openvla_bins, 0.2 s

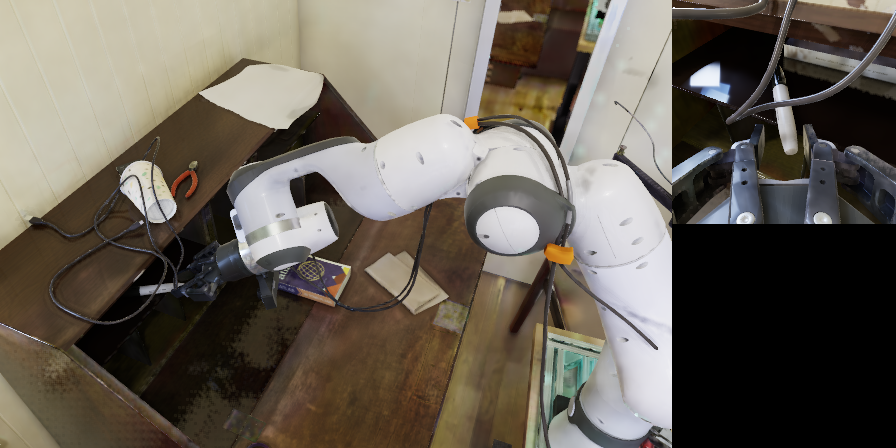R -310 119 1028, -88 37 30, -4 -67 74, 38. Camera 945, 0 -73 -68

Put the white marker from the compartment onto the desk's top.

125 129 129 128 128 128 111
